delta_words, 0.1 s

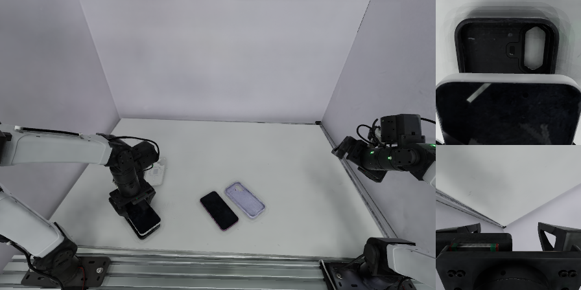R 417 450 464, -3 71 70, -84 -40 37, 99. L -249 591 378, -1 100 -3, 72 3 69, 71. Camera 652, 1 65 76, 100 -2 0

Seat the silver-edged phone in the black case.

R right 0 L left 3 down 4 away 2 tipaway 1 ccw 1 tipright 2 close 21
